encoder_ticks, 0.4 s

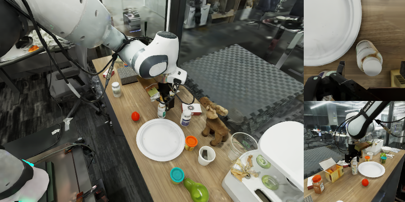R joints 1 25 6 -111 -4 136 8, 619 74 85, 0 1 -100, -1 100 1, 83. Camera 342 -364 644, 31 62 -72, 89 -45 0
2054,2332,2121,783,2002,3599,2133,83

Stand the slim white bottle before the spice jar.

2057,2353,2117,777,1995,3627,2144,83
